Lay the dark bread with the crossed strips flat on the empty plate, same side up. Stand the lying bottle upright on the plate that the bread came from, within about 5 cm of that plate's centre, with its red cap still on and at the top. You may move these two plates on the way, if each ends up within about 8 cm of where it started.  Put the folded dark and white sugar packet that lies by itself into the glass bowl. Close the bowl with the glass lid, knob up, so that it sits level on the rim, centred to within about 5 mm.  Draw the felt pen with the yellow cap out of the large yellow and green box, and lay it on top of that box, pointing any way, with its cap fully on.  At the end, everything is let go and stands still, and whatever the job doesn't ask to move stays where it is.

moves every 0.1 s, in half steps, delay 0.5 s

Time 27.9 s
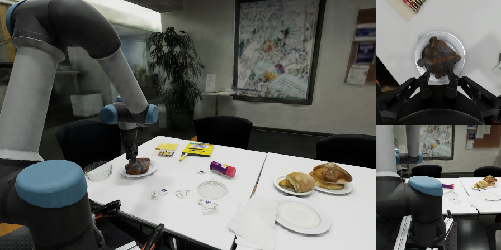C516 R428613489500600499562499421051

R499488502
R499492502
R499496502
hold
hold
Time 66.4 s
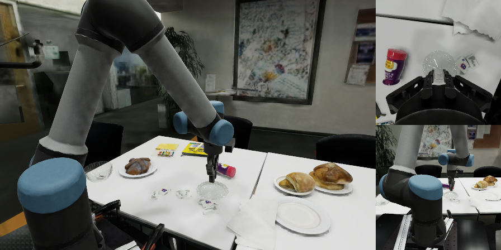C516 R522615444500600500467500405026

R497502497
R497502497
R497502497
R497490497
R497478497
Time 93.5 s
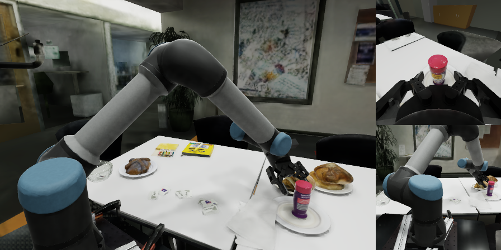C516 R590609407523557421404499471084

R490460541
R489460543
R489458543
R493464533
R494472523
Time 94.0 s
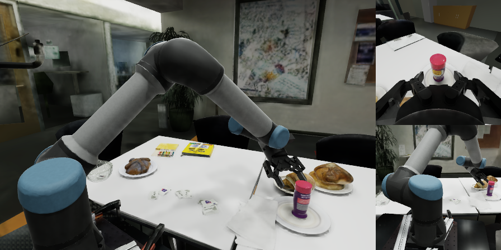C516 R589605412523557421404499471084

R497478516
R499482510
R500484506
R501486504
R501488504
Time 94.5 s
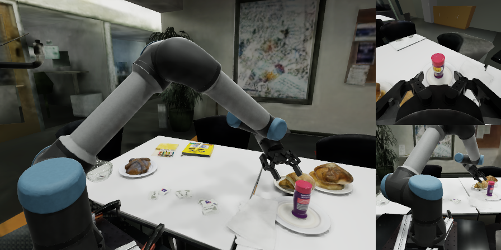C516 R587601418523557421404499471084

R501492503
R501494503
R500498500
hold
hold
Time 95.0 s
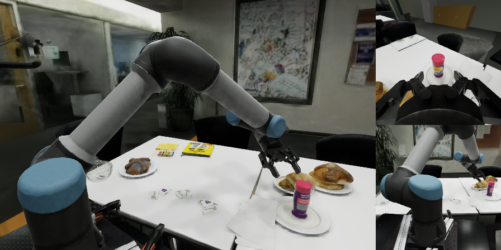C516 R587599419524557421404499471084

hold
hold
hold
hold
hold
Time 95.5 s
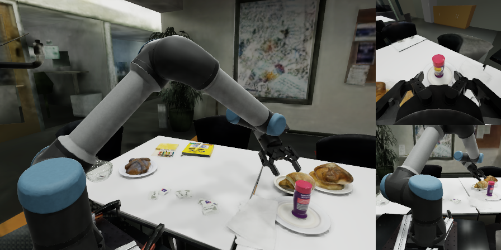C516 R587598419524557422404500471084

hold
hold
hold
hold
hold
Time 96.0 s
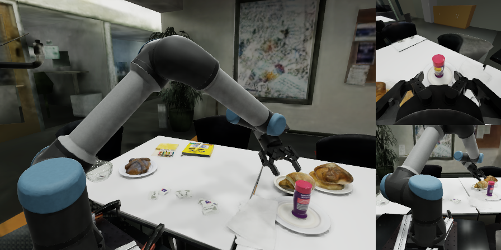C516 R587598419524557422404500471084

hold
hold
hold
hold
hold
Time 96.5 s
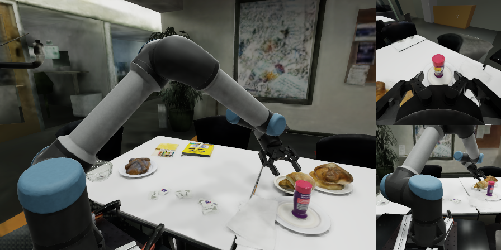C516 R587598419524557422404500471084

done
